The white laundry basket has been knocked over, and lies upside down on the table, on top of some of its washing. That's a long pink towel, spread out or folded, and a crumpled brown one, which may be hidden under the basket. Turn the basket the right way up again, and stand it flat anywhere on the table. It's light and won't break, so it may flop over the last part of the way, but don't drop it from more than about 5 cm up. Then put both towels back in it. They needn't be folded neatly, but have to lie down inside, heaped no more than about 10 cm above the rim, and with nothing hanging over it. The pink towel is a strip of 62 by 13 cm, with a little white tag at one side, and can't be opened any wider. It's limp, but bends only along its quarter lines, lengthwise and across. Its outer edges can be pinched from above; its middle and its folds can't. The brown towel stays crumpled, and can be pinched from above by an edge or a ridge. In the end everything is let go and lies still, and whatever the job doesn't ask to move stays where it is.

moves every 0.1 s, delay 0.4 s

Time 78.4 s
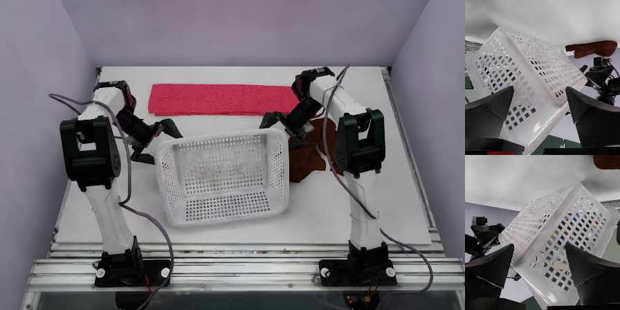C560 R526706382438568461561512422084 L459705374566570473546491588084

R551485512517499498500 L456496514512500503500
R552480512522496496500 L454494517515502504500
R542479508521495495500 L465494515514504504500
R537480511524492492462 L472498519515506507463
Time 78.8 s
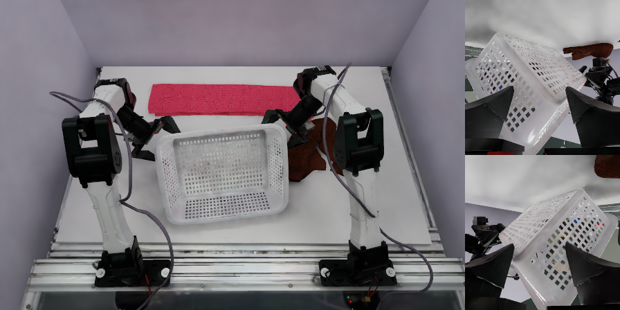C560 R529707386437569464560514421084 L457706378566571475546489588084

R535481516526491490462 L477502522516508508463
R536483522529490487472 L478505530518509511471
R537484525530490485500 L479509536519510512500
R538487527530491482500 L480515540520510514500
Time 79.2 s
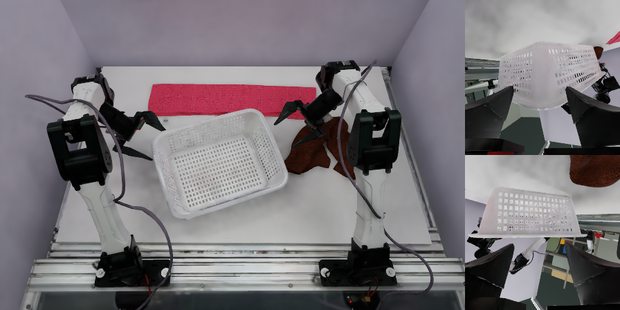C560 R540705391436572473558523421084 L446705381564575484545480587084

R537487529531491481500 L482518542520511515500
R535487531530490479500 L484518544521512516500
R535486533530490479500 L486517547522512517500
R535487536530491478500 L489517549523513517500
